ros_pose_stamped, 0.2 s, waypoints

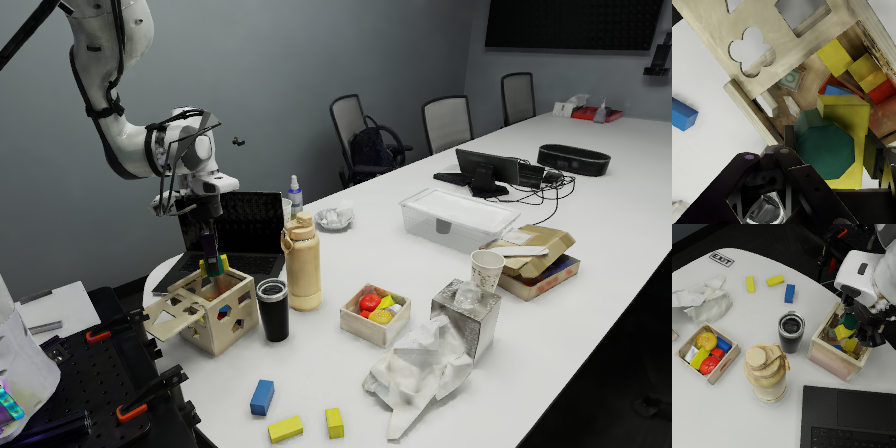R 394 147 188, -9 -20 -98, 37 90 -22, 49. Camera 116 -632 675, 57 69 -45, 76 -65 -2
pose: {position: {x: 0.3940, y: 0.1467, z: 0.1878}, orientation: {x: -0.195, y: -0.975, z: 0.107, w: 0.024}}
gripper: {position: 0.0491}

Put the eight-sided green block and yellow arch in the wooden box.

pose: {position: {x: 0.3830, y: 0.1452, z: 0.1503}, orientation: {x: -0.208, y: -0.970, z: 0.120, w: 0.037}}
gripper: {position: 0.0090}
